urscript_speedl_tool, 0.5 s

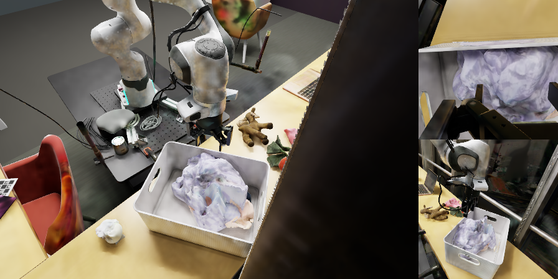R 0 595 510, -1 100 1, 96 1 -29, 76. Camera 827, 0 74 67, 100 0 0

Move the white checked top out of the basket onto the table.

speedl(in_tool([0.001, 0.001, 0.113, 0.00, -0.01, -0.03]), a=5)
rq_move(38)
